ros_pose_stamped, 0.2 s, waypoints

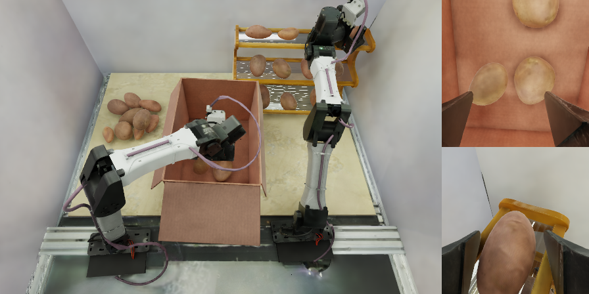R 609 -546 314, 35 -93 3, -93 -36 -3, 78. L 252 -15 129, 53 0 -85, -7 -100 -5, 88. Camera -122 -17 859, 48 -4 -88, -6 -100 1
right_pose: {position: {x: 0.6088, y: -0.5465, z: 0.3140}, orientation: {x: 0.569, y: -0.403, z: 0.595, w: 0.400}}
right_gripper: {position: 0.0782}
left_pose: {position: {x: 0.2518, y: -0.0151, z: 0.1295}, orientation: {x: -0.960, y: 0.042, z: -0.278, w: 0.013}}
left_gripper: {position: 0.0875}

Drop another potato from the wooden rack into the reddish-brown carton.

right_pose: {position: {x: 0.6100, y: -0.5465, z: 0.3111}, orientation: {x: 0.571, y: -0.402, z: 0.593, w: 0.400}}
right_gripper: {position: 0.0352}
left_pose: {position: {x: 0.2403, y: 0.0051, z: 0.1433}, orientation: {x: -0.963, y: 0.100, z: -0.238, w: 0.073}}
left_gripper: {position: 0.0884}
